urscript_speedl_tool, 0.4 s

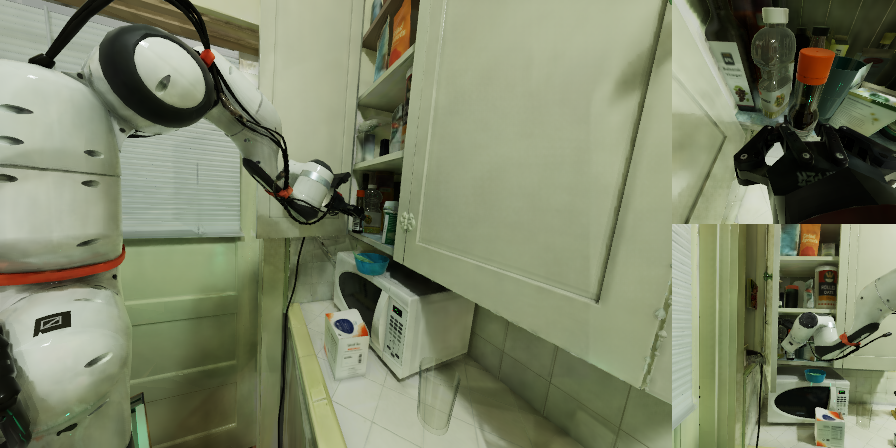R 97 75 838, 77 43 47, 52 0 -86, 46. Camera 515, 1 13 99, 100 -7 0

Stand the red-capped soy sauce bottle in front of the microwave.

speedl(in_tool([-0.009, -0.005, -0.025, 0.03, 0.01, -0.01]), a=5)
rq_move(240)
